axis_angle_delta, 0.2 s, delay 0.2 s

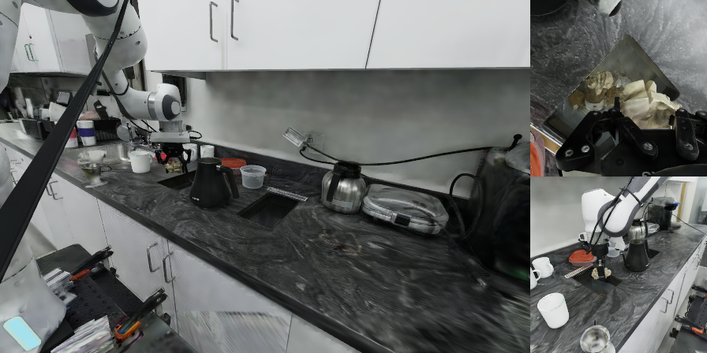R 535 260 53, 0 0 -100, -72 70 0, 60. Camera 12 -497 362, 81 47 -34, 52 -85 7

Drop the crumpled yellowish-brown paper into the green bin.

position: 0.0 0.0 0.0; rotation: -0.84 -0.44 0.31 0.1; gripper: 8.8
